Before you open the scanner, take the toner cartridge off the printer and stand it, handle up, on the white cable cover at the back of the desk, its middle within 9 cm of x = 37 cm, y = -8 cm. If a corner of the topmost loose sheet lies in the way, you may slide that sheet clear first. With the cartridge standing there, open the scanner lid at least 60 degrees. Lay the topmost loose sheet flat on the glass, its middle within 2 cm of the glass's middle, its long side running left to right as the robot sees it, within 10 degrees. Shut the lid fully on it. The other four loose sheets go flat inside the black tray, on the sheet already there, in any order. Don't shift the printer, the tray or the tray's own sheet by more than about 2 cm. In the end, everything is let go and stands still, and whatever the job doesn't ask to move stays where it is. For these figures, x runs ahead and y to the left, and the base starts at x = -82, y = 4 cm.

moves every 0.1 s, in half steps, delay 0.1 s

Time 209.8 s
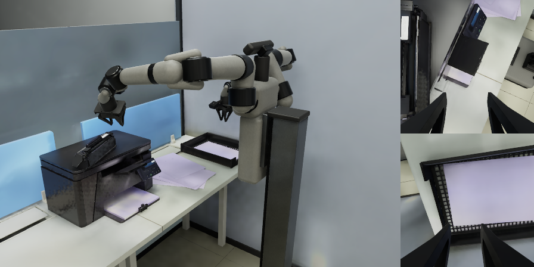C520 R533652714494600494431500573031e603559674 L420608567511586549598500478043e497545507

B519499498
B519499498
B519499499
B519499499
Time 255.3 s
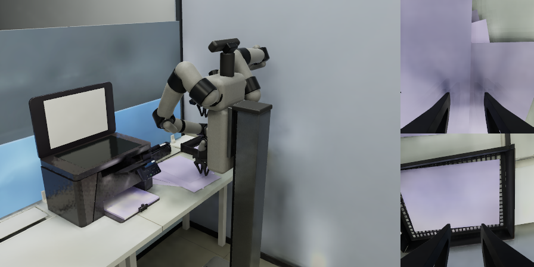C520 R506653737493600494432499574031e576560696 L505708658501600500573500431036e461615612

L503516498
L501508502e506516491
L503504500e503516488
L503500498500498500488
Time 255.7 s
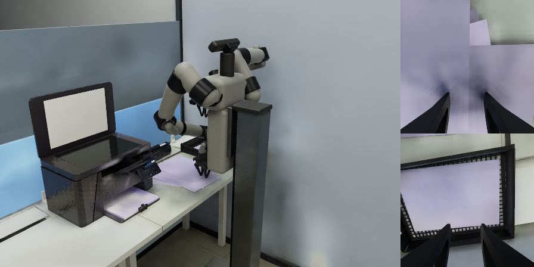C520 R506653737493600494432499574031e576560696 L505711658500600500572500431035e462616611

L502500496500498500488
L502500493499498498493
L504502492
L501500492
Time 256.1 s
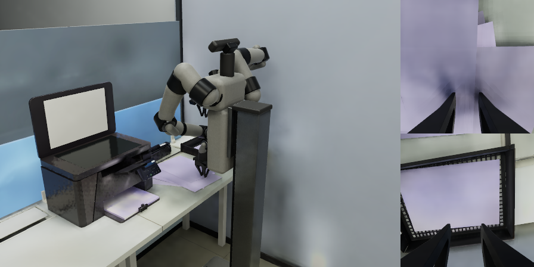C520 R506653737493600494432499574031e576560696 L505711659500600501573501431024e462618611

L501500492
L501500492497500500490
L501500494498500501490
L502500493499500498493
